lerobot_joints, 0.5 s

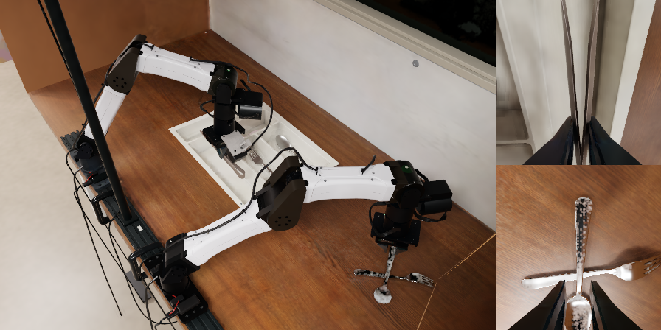R joints -30 145 141 -79 -2 -65, 451 -502 76, 11 -2 -99, 56 -82 8, 20. L joints -41 121 104 -76 -1 50, 306 -1 94, -6 5 -100, -100 1 6, 13. Camera -195 -834 987, 41 59 -70, 81 -59 -1
{"right_j1.pos": -29.5, "right_j2.pos": 145.4, "right_j3.pos": 141.0, "right_j4.pos": -78.6, "right_j5.pos": -2.3, "right_j6.pos": -64.6, "right_grip.pos": 22, "left_j1.pos": -40.8, "left_j2.pos": 120.9, "left_j3.pos": 104.4, "left_j4.pos": -76.2, "left_j5.pos": -1.3, "left_j6.pos": 50.4, "left_grip.pos": 14}

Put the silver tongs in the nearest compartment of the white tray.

{"right_j1.pos": -30.2, "right_j2.pos": 146.2, "right_j3.pos": 139.2, "right_j4.pos": -77.1, "right_j5.pos": -2.4, "right_j6.pos": -62.6, "right_grip.pos": 22, "left_j1.pos": -41.7, "left_j2.pos": 121.2, "left_j3.pos": 104.8, "left_j4.pos": -73.1, "left_j5.pos": -1.4, "left_j6.pos": 50.3, "left_grip.pos": 9}
